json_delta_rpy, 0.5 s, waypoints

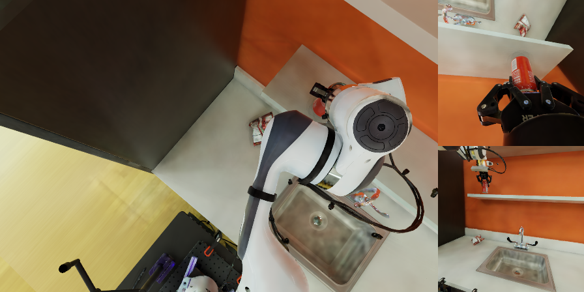R 721 136 598, 48 10 -87, -19 98 1, 58. Camera 353 209 1233, 14 11 -98, 64 -77 1

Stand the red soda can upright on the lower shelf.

{"arm": {"position": {"x": 14.5, "y": 7.3, "z": -17.2}, "rotation": {"roll": 0.1, "pitch": -0.1, "yaw": 0.4}, "grip": 0.20}}
